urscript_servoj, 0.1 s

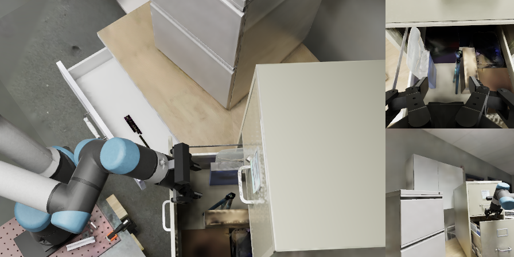R joints -237 -112 108 -121 -77 -18, 406 -274 445, 49 -35 -80, -57 -82 0, 62. Camera 196 -540 1645, 22 30 -93, 80 -60 0
servoj([-4.1342, -1.9565, 1.8933, -2.1176, -1.3432, -0.3110])
rq_move(68)

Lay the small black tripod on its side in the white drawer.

servoj([-4.1404, -1.8515, 1.9391, -2.2632, -1.3318, -0.3272])
rq_move(69)
